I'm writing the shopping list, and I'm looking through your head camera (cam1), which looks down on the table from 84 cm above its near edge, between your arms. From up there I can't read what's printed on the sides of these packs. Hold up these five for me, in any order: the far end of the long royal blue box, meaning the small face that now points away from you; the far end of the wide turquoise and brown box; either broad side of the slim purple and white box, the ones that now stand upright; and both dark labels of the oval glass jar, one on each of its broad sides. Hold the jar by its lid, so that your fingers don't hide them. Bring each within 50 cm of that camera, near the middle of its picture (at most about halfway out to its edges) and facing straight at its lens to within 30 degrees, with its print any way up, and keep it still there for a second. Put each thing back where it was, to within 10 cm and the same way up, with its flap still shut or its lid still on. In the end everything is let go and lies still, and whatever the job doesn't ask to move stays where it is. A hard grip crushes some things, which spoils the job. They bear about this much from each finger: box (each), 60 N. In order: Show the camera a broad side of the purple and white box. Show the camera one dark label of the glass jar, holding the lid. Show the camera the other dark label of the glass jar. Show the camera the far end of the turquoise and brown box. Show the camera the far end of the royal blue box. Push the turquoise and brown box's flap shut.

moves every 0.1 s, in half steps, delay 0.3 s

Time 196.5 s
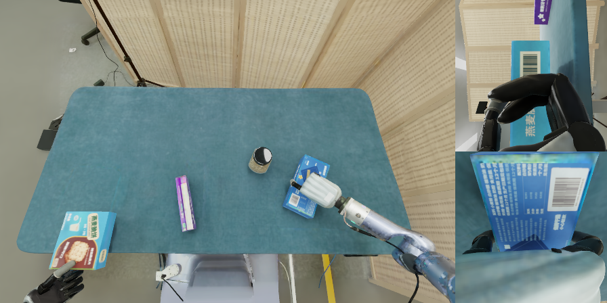C569 R575674281513596526411499546095e599584215 L389671222542499591500600501049e379575201

R487414536523498497490 L502520495
R468408557540494492490 L499510498502498499539
R455408573554490488490 L499508498502498499539
R436398575565488490490 L502504499500500500527
R426390571573488487490 L501504497498500501508
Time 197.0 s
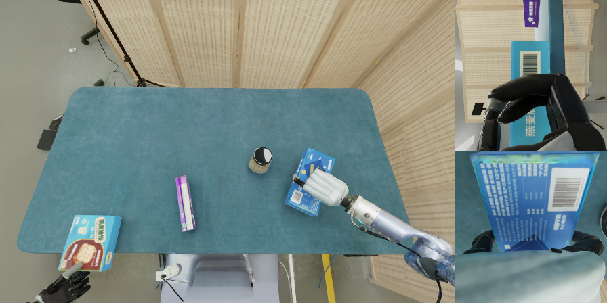C569 R573660284516592536410498543095e603573215 L389679220542500591500600500050e380582198

R416388553571486489490 L499502498498500501505
R419390541568486491490 L498504496
R411386520571484489490 L500504496
R402382509574484486490 L500502496
R400390490571484487490
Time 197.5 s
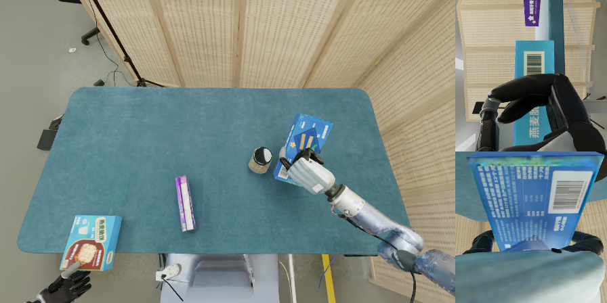C569 R557635300520552583405491529095e602575215 L389679220542499591500600501075e380583198

R404396478569484488490
R400406460573484487490
R398410450574482486490
R403428441567482489490
R416438440561484490490
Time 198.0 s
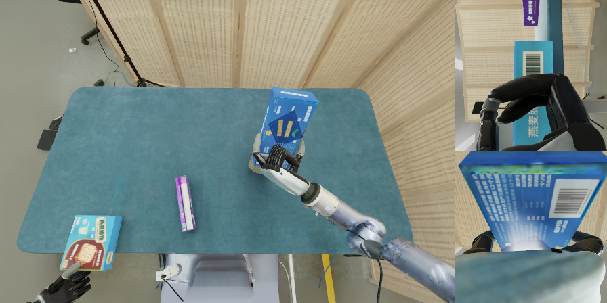C569 R534610299511488599401495510095e597583219 L389679220542500591500600500075e380583198

R439460452544490492490
R458472468531492496490
R483484485515496500490
R495486493505498502490
R501490497
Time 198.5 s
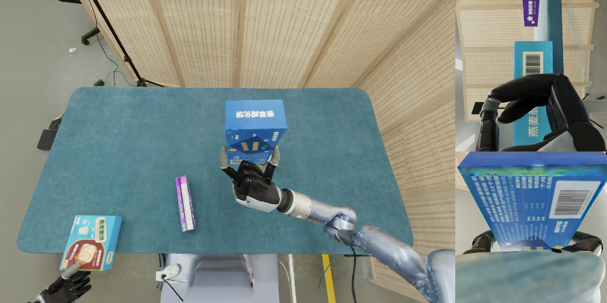C569 R513596286496441581400505498095e589588224 L389679220542500591500600500075e380583198

R502490499
R503492501
R504492500
R503494501
R503494501
